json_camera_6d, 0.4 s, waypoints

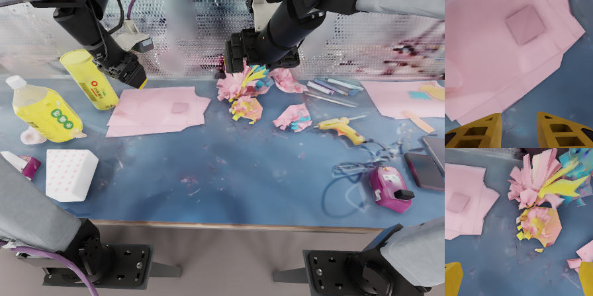R 71 -191 412, -19 -7 98, 97 -17 18, 87. L -229 -173 481, 18 32 93, 85 42 -31, 23. Camera 461, -2 -59 -81
{"right": {"position": [0.071, -0.191, 0.412], "rotation": [-0.152, -0.983, -0.103, 0.969, -0.169, 0.179], "gripper": 0.087}, "left": {"position": [-0.229, -0.173, 0.481], "rotation": [0.494, -0.846, 0.202, 0.852, 0.423, -0.310], "gripper": 0.023}}

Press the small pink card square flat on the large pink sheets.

{"right": {"position": [0.131, -0.174, 0.380], "rotation": [-0.106, -0.994, 0.019, 0.990, -0.104, 0.099], "gripper": 0.088}, "left": {"position": [-0.195, -0.186, 0.535], "rotation": [0.656, -0.746, 0.110, 0.711, 0.563, -0.421], "gripper": 0.028}}
